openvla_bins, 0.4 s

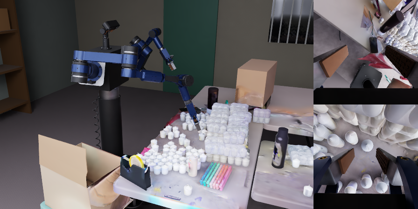R 254 139 1837, 37 86 35, 8 35 -93, 48. L 137 -278 2366, 52 85 11, 16 3 -99, 75. Camera 847, 0 -94 -34

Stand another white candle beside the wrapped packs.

128 127 126 128 128 127 168 128 128 128 128 128 128 254
